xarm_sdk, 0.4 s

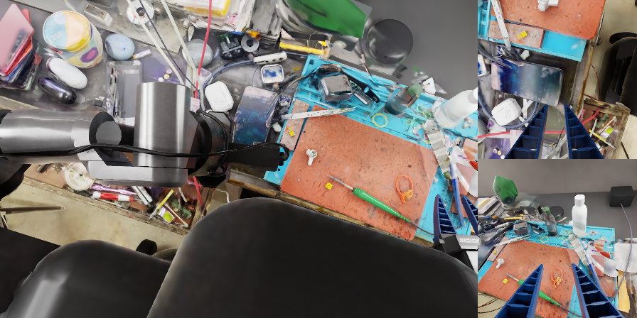R 271 -285 170, 80 29 -53, 26 -96 -14, 40. L 259 81 75, 20 -25 -95, -97 -20 -16, 23. Camera 130 21 834, 16 5 -99, 30 -95 0
right.set_servo_cartesian([271.5, -284.6, 169.7, -165.6, -56.7, 2.9])
right.set_gripper_position(334)
left.set_servo_cartesian([258.8, 80.8, 74.9, -170.7, -16.3, -81.0])
left.set_gripper_position(192)

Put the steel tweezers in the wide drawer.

right.set_servo_cartesian([271.4, -284.4, 169.6, -165.6, -56.7, 2.9])
right.set_gripper_position(340)
left.set_servo_cartesian([348.9, -20.6, 93.8, -166.6, -12.8, -73.2])
left.set_gripper_position(203)
